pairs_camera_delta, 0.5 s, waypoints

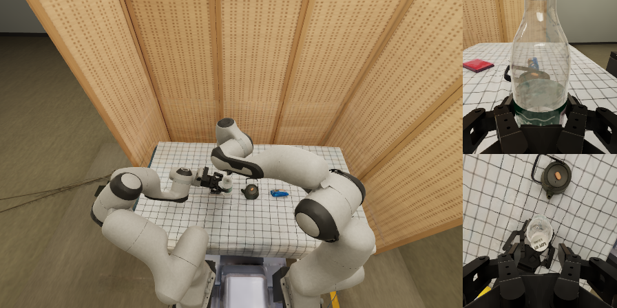R -21 77 1052, 0 62 79, 31 75 -59, 50. L -27 188 1191, 96 24 14, -10 78 -61, 58. Camera 1153, 0 -62 -79

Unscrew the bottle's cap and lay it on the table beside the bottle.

R: position x=-3 y=+30 z=+37 rotation rx=+0.1 ry=-0.1 rz=+0.2 grip=+1 | L: position x=+0 y=+0 z=+0 grip=-40
